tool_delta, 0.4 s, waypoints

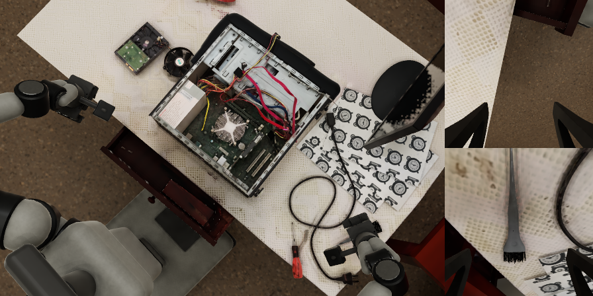R 385 1068 -84, 19 98 10, -40 -2 92, 89. L -374 1012 273, 0 100 -1, -42 -1 -91, 59. Camera 1128, 0 99 15, 100 0 0

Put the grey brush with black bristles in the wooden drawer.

R503497501501501498499 L500500500500500500501
